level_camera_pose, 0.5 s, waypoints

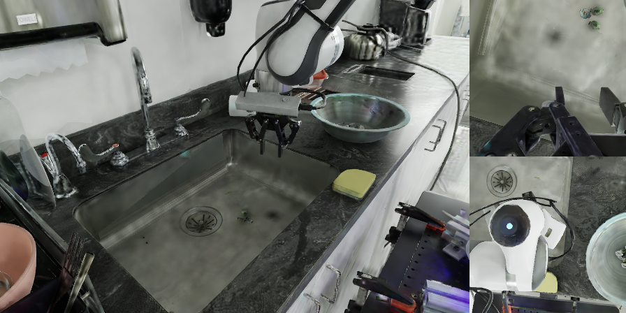R 81 395 673, -1 100 0, -93 -1 37, 40. Camera 572, -2 52 86, 100 3 0
R520599418499600500407499537040

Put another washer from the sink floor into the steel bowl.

R504630408500600500409500541040
